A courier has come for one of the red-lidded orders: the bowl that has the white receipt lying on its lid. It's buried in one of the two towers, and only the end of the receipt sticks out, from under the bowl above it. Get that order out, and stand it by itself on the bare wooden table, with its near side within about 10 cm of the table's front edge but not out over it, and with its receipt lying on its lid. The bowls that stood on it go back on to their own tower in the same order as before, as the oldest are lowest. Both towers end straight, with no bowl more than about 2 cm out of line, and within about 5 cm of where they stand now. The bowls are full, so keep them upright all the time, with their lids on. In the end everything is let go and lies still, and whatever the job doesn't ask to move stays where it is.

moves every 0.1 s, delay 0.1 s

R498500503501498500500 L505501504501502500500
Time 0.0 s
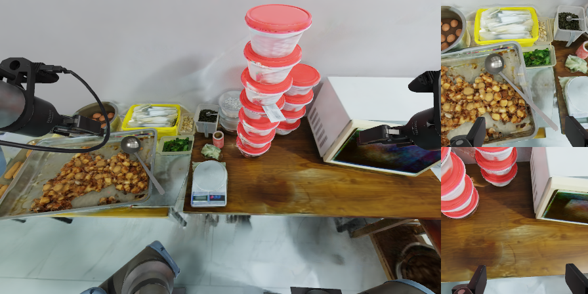C553 R595590320504588546600499494087 L410587328502588547600500497088

R497501507501496500500 L510501507502505500500
R496501509502495500500 L513501510503507500500
R496502509502495500500 L513501509504507499500
R495501509502495500500 L513502510504506499500
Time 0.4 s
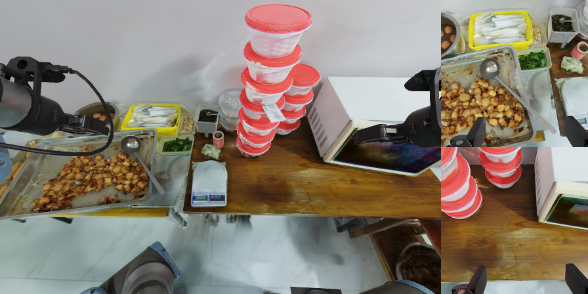C553 R594590322502588547600499498087 L413587329504587549600500492088

R495501510502494500500 L514502510504507499500
R495501510502494500500 L514501510503507500500
R496500510502494500500 L514502510503507500500
R496501508501495500500 L513502509503506500500
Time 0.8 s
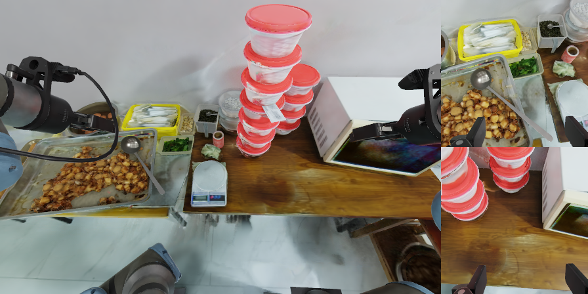C553 R592590325499587550600499505087 L418588333509585552599500484088

R496501509501495500500 L513502509503506499500
R495500509502495500500 L513502509503506499500
R496501510502495500500 L514502510503507499500
R496501509502495501500 L514502510503507499500
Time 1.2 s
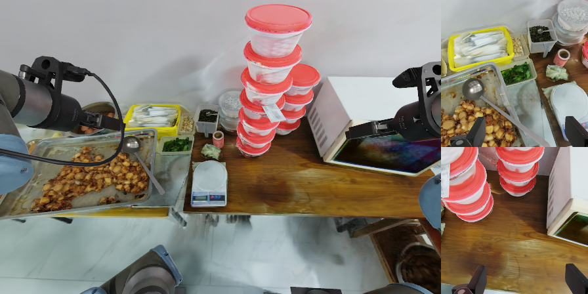C553 R590591328495586552599498512087 L423589337514582555597500476088

R496501510502495501500 L514501510503507499500
R495501510502494501500 L514502510503507499500
R496501507501496500500 L509502507503505499500
R497501506501496500500 L509502507502505499500
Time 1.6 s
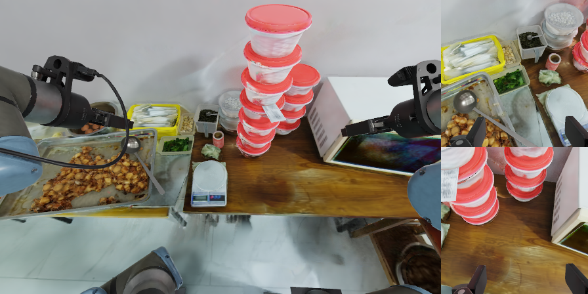C553 R589591332491584553598499518087 L428589340519580557595500468088

R497501507502496500500 L511501508503505499500
R495501510502494500500 L515501510503506499500
R495501510502495501500 L514501510504506498500
R495501509502495501500 L514502510503507498500
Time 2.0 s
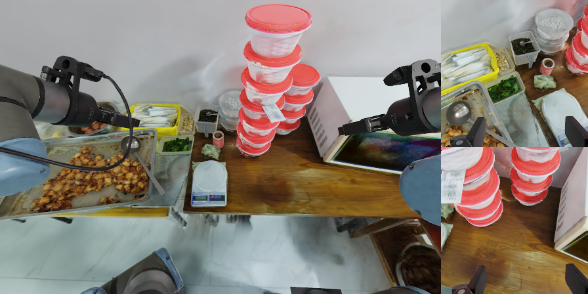C553 R587592334488583554597499524087 L432589343524578558592500462088

R496499509503495501500 L514502510503507498500
R497501506501496500500 L510501507502505499500
R497501507501496500500 L510501507502505499500
R496501508501496500500 L511501508502505499500
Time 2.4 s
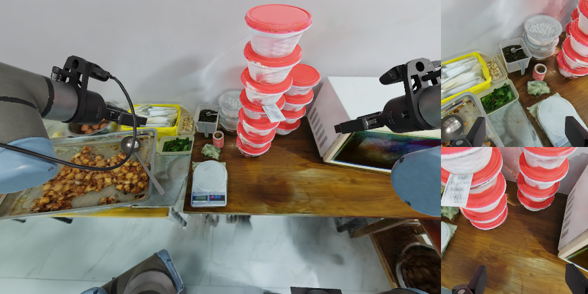C553 R586592337484582555596499529087 L436590346530575559589500455088

R495499510502494501500 L514502510503507498500
R495500510502494501500 L514502510503507498500
R496499510502494501500 L514502510503507498500
R496500510502495500500 L515502510503506498500
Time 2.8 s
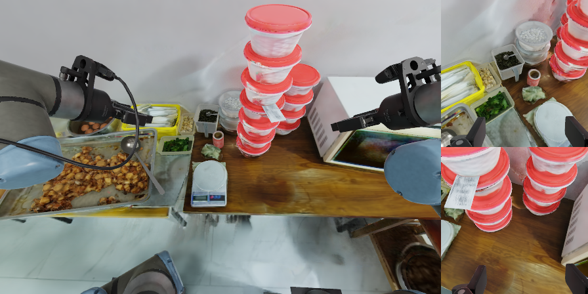C553 R584592340480581555593499536087 L441590349536573558585500448088

R497500507501496500500 L510501507502504499500
R496499507502496501500 L510501507502505499500
R496499508502496501500 L511501508502506499500
R496499510502495501500 L514501510503507498500
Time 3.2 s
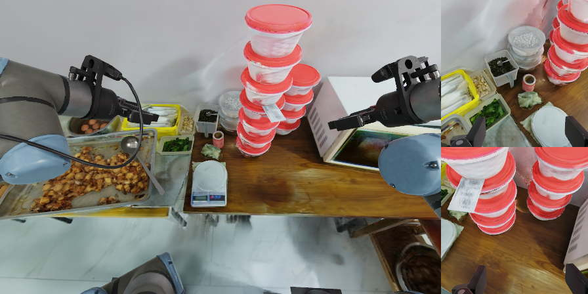C553 R583593343476580555591499541087 L445591352541571558582500443088

R496500510502495501500 L514501510503507498500
R495499510502494501500 L514501509503506498500
R495500510502494501500 L514501509503507498500
R497500507501496500500 L511500507502505498500
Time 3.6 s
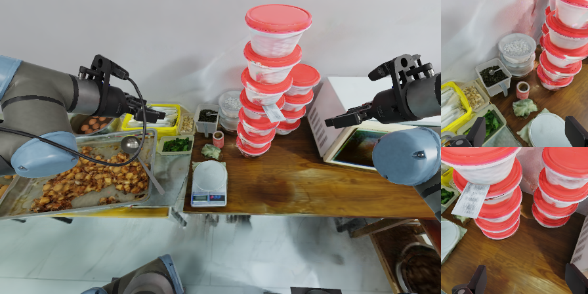C553 R581593346471578555588499547087 L450591355547567557577500436088

R497499507502497501500 L510501507502505498500
R496499507502496501500 L511500508502505498500
R495500510502494501500 L514501510502507498500
R495500510501494501500 L515502510502507497500
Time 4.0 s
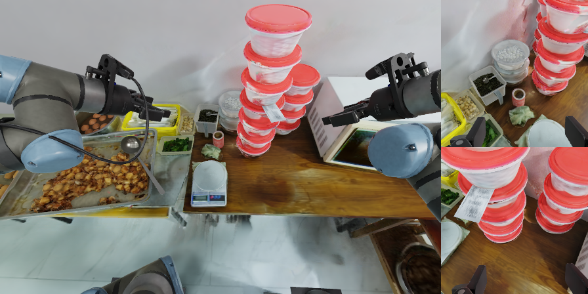C553 R579593349468577555586499552087 L454591358553565555572500431088

R495499510502495501500 L515501510503507497500
R495499510502495501500 L514500509503506497500
R497500507502496501500 L510501507502505499500
R497500507501496501500 L510500507501505499500
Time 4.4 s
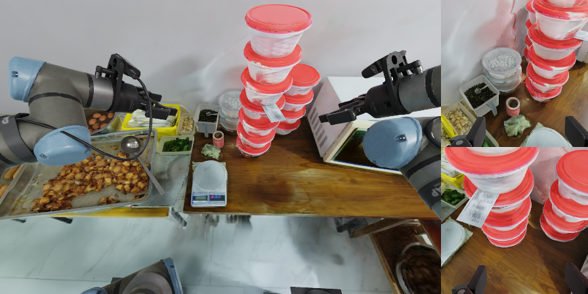C553 R578594352463576554582499557087 L459592361559561552566500425088

R497499507502496501500 L511500508502505498500
R495500510502495501500 L514501509502506497500
R495499510502494501500 L514501509502507497500
R495499510501494501500 L515502509502507497500
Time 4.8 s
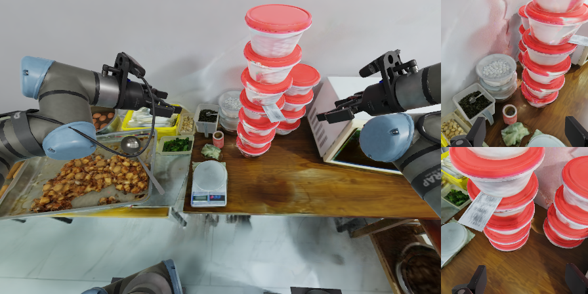C553 R576594354460574553579499561087 L462592364563559550562500422088

R496499510501494501500 L515500510502507497500
R497500507501496501500 L511500507502505498500
R497500507502496501500 L510500507501505498500
R496499508502496501500 L511501507502505498500
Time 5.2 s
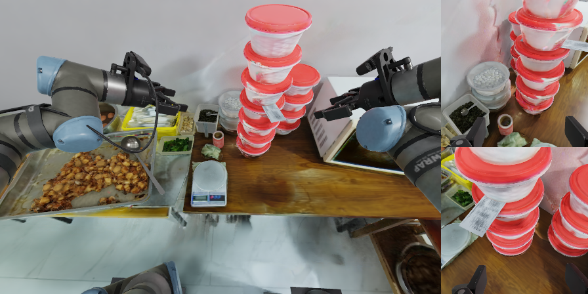C553 R575594357455573551574499567087 L468593367569556546555500417088

R495500510501495502500 L514501510502506497500
R495499510501495502500 L515501510502507497500
R496500509501495502500 L514500510501507497500
R496500509502495501500 L515501509502507497500
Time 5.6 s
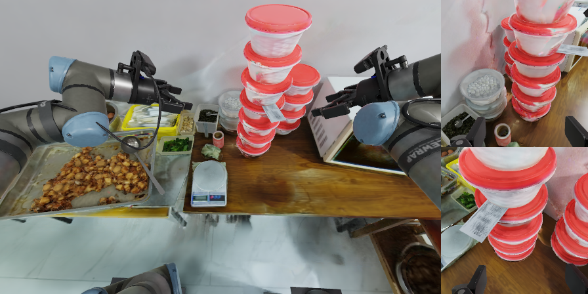C553 R573594360450571549570500571087 L472593370575552541549500413088

R497499508502496501500 L510501507501505498500
R496500508502496501500 L511501507501505498500
R496500508501495501500 L511500507501505497500
R495500510501494501500 L515501509502506496500
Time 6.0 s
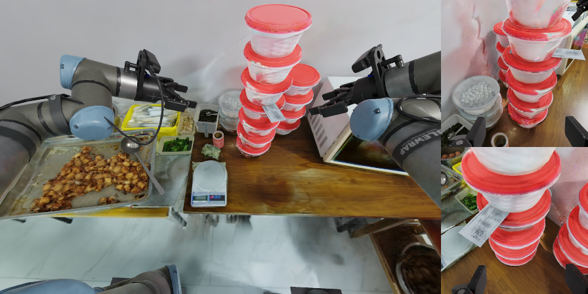C553 R571595363447570548566500575087 L476593373579550537543500409088

R496499510501494501500 L514501509502507496500
R496500510501495502500 L514500510501507497500
R495500509501495502500 L514501509501507497500
R496500507501496501500 L511501507501505498500
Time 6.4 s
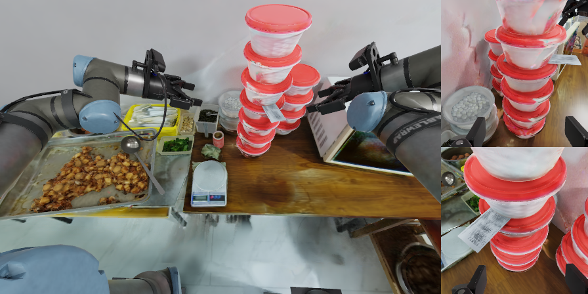C553 R570595366442568545561500579087 L481594376584545531535500406088

R496500507501496501500 L511501507501505498500
R497500508501496501500 L511500507501505498500
R496500509501495502500 L514501509501506497500
R496500509501495502500 L514501509501506496500
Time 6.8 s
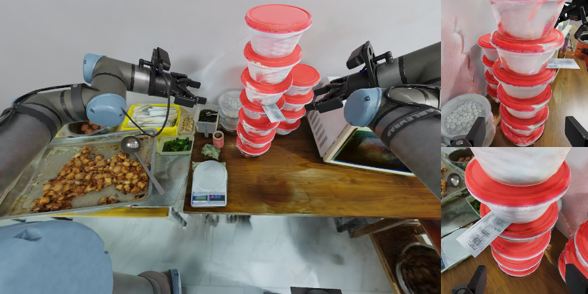C553 R568595369439567542557500582087 L486594379587543526529500404088

R495500509501494502500 L515501509501507496500
R495500510501494502500 L515501509501507496500
R496499508501496501500 L511501507501505498500
R497500507501496501500 L510501507500505498500
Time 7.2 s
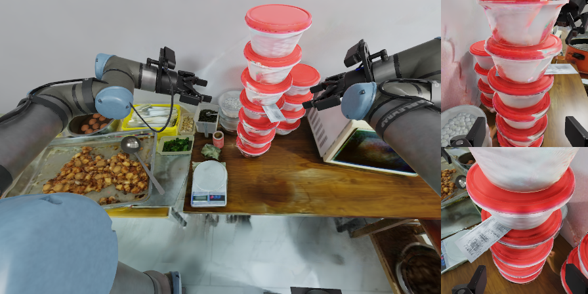C553 R566596372435565539551500586087 L490594381590539520521500402088

R496500507501496501500 L511500507500505497500
R495500509501494502500 L514501509500507496500
R495500510501495502500 L515501509500506496500
R496500510501495502500 L514501509501507497500
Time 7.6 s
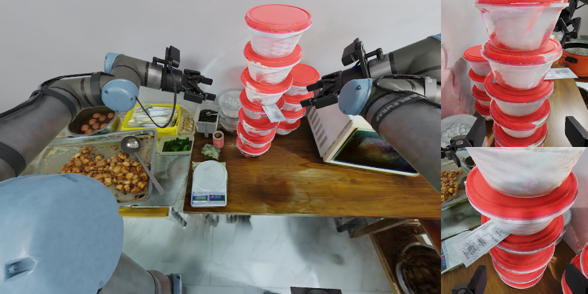C553 R565596375431563535546500589087 L495595384593535513514499401088

R495500510501495501500 L514501509501506497500
R497500507501496501500 L510501507501505498500
R497500507501496501500 L511501507500505497500
R497500506501496502500 L510501507500505497500
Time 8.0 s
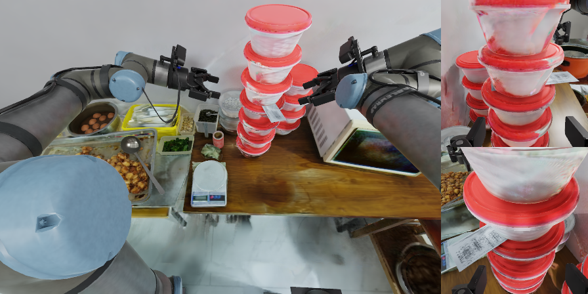C553 R563596378428562532541500591087 L499595387595532507507500400088

R496500508500495502500 L512501508500505497500
R496500507500496501500 L510501506500505498500
R497500507500496501500 L510501506500504498500
R497500506501497501500 L508501506500504498500
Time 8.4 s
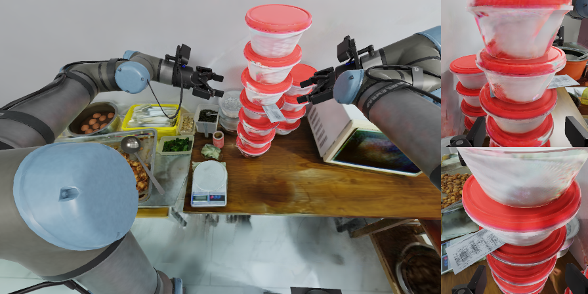C553 R562596380426561528536501593087 L503595389596529501501500400088

R497500505501497501500 L508501505500503498500
R498500505501498501500 L507500505500504498500
R498499505500498501500 L507500504500503498500
R498500504500498501500 L505500504500503499500
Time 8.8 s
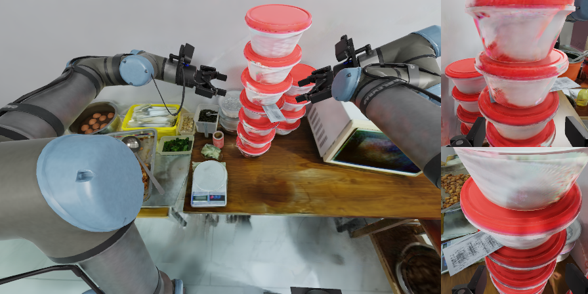C553 R561596382424559526533500595087 L506595391596527496496500400088

R499500503 L505501503
R499500503501498500500 L504501503500502499500
R499499504 L505501503
R498499503500498501500 L504500503500502498500
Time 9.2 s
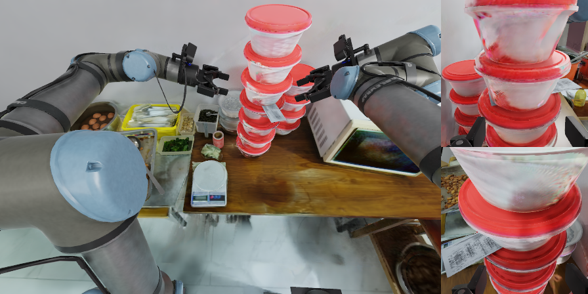C553 R560597383423559525531500595087 L507596392596526494494500400088

R498500503 L504501502
R498500502500498501500 L503501502
R499500503 L503501502500501499500
R499499502 L503501502
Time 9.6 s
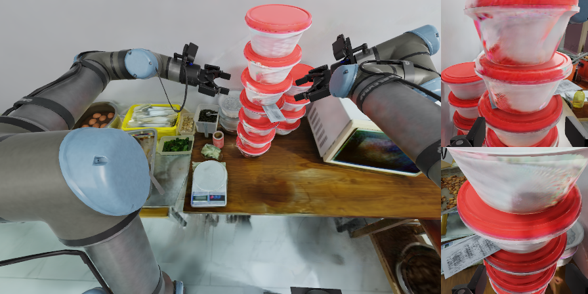C553 R560597383422558523529501596087 L509596393597524492492500400088

R500499502 L502500502500502499500
R499499502500499500500 L502500502
R499500502 L502501502
R499500502500498501500 L503501502500501500500
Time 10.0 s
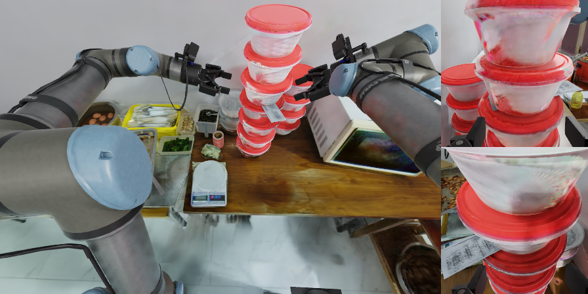C553 R560597384422558522528500596087 L509596393597523491490500400088

R499500502 L503501502
R499500502 L503501502500502499500
R499499502 L502501501
R499499502501499500500 L502501502
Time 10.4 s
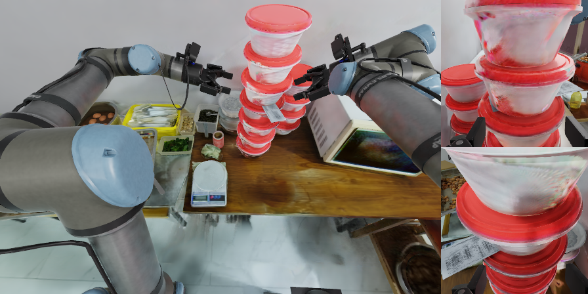C553 R559597384421558521526501596087 L510596394597523489489500401088

R499499502 L502500502
L501500502
hold
hold
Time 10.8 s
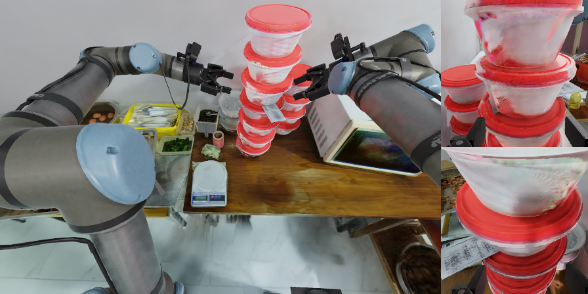C553 R559597385421557521526500597087 L511596394597523489488500401088

hold
R497504502 L504504500
R493507502 L507507499
R489510503 L512510498
R488511503 L513509497
R487511503 L514509497
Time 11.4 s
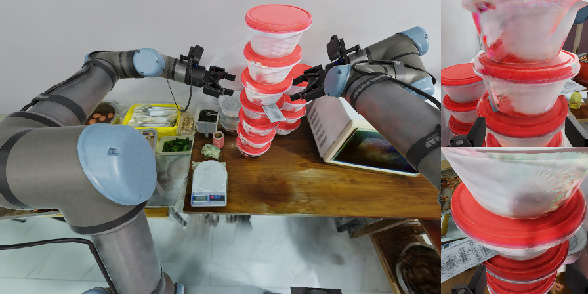C553 R556598386421557521526500597087 L513598394597523489488500401088

R486509503 L514506497
R486507503 L515504497
R488505504 L514502497
R490504503 L512501497
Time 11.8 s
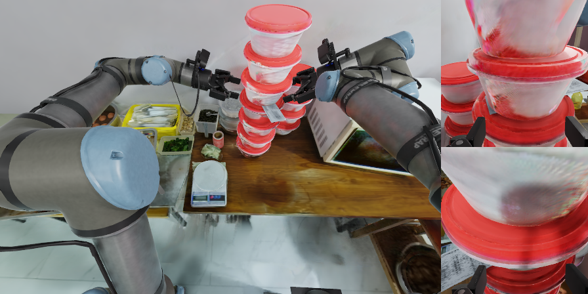C553 R551601387421557521526500597087 L518601394597523489488500401088

R491504502 L510500498
R493503501 L508499498
R495502501 L506499499
R496501501 L504498499
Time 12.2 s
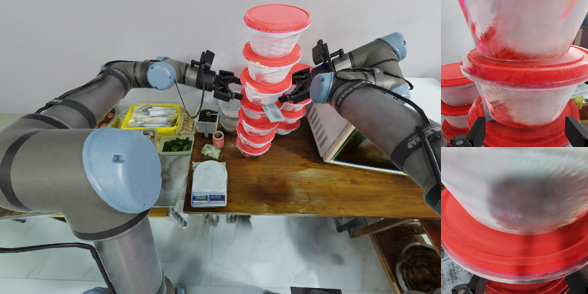C553 R548602388421557521526500597088 L522602393597523489488500401088

R496501501 L503498499
R497499501 L503498499
R498498501 L502497499
R499497501 L502495499
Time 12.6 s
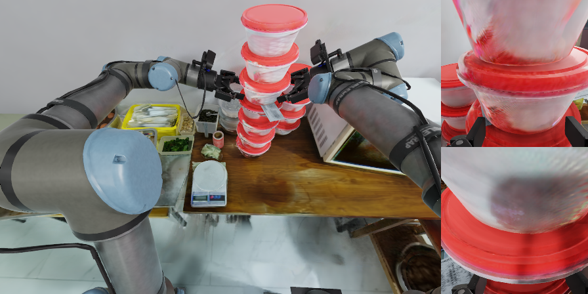C553 R547602388421557521526500597088 L523602393597523489488500401088

R499496500 L501494499
R499495500 L501493499
R500494500 L500492499
R500491500 L500491499
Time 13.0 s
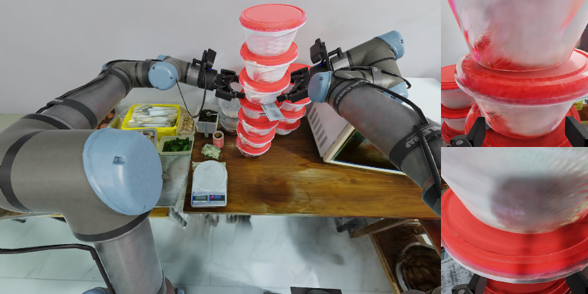C553 R547601388421558521526500597088 L523601393597523489488500401088

R500490500 L500490499
R500488500 L500489499
R500486500 L500487499
R500484499 L500483499
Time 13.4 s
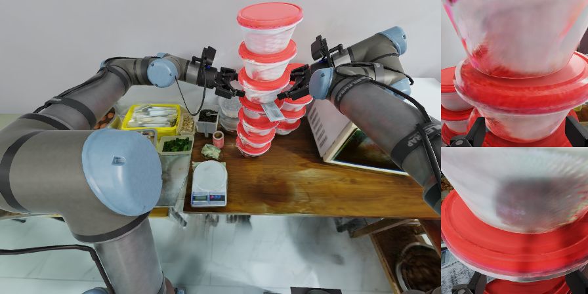C553 R547599388421558521526501597088 L523598393597523489488499401088

R500483499 L501482499
R500488499 L501486499
R500492500 L501492499
R500496500 L501495499
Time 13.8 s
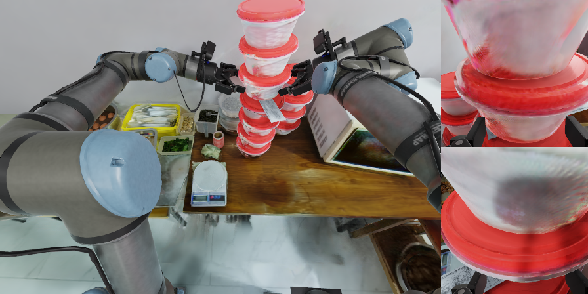C553 R547595388421558521526501597088 L523594393597523489488500401088

R500496500 L501495499
R500497500 L501495499
R500497500 L501496498
R500497500 L501496498
R500497500 L501497499
R500497500 L501497499
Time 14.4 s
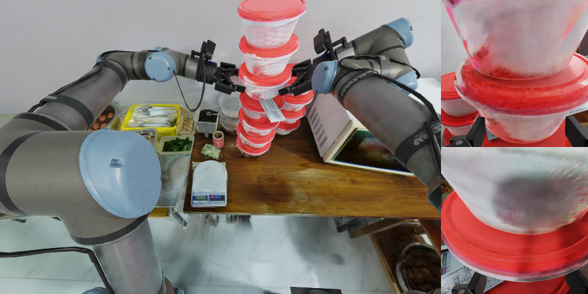C553 R547595388421558521526500597088 L523594393597523489488500401088

R500497500 L501497499
R499497500 L501497499
R499498499 L501497499
R499498499 L501497499
R499498499 L501497499
R499498500 L501497499
L501498499
L501497499
L501497499
L501497499
L501498499
L501498499
R502498502 L504497501
R505498504500499501500 L507496503
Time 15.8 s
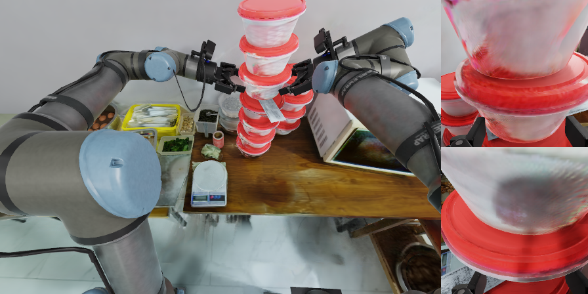C553 R547594388421558521526500597088 L523594393597523489489500401088

R510499508501498502500 L511496505501499501500
R512500510501498503500 L513497507501498502500
R512500510502498504500 L514497507501498503500
R512498510501498503500 L514496507501498503500
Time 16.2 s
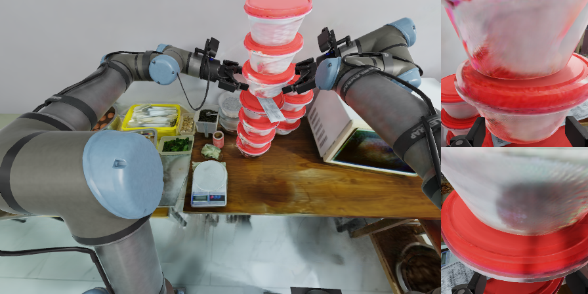C553 R551594391419556520524500597088 L526593395596525491490501400088

R512499510501498503500 L514498507
R512498511501498502500 L514498508500498501500
R512499510501498502500 L514498507500498501500
R509498509 L512498506
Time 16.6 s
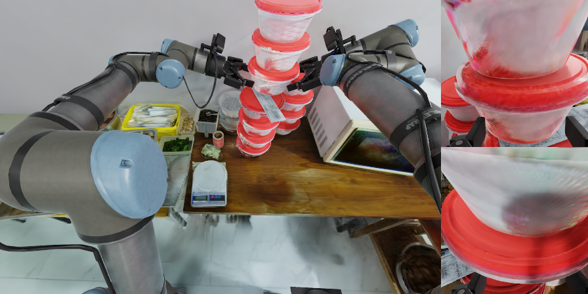C553 R555594394417553519522500598088 L531591398596527493493501400088

R509498509500498501500 L512499506
R510497509 L513500507500499500500
R512496511500498501500 L515498508
R511497511 L514499508500498499500
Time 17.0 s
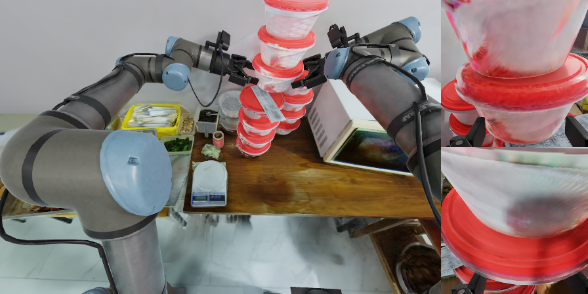C553 R559594398416552517520500598088 L534591401596528495495502400088

R511497511500498501500 L514499508
R507498507 L511499505
R508497507 L511499505
R508497508501499500500 L511499506500499500500
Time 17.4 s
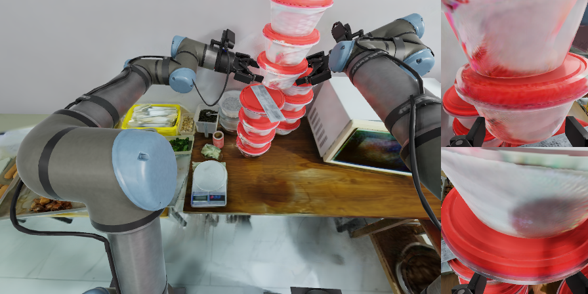C553 R563593401416552515518500598088 L538591404596527497496501400088

R511496511 L515498509
R512497512501498500500 L515498509
R512497511 L515498509500500499500
R507498508 L511499505
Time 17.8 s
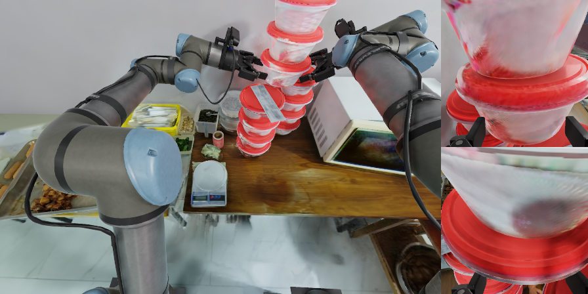C553 R567593405416552515517500599088 L542590407596527498497501400088

R507498507 L511499505
R508498509 L512499507
R511497511 L515498509
R511497512 L515498510500500499500
